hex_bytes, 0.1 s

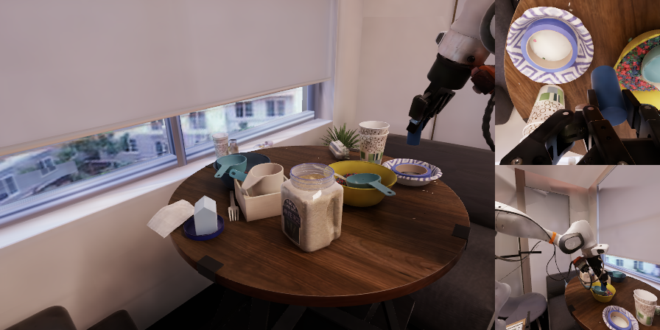R 396 212 693, -21 92 32, -83 1 -55, 29. Camera 393, -3 38 93, 100 7 0

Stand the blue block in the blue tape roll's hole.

80478F855800800800FFF
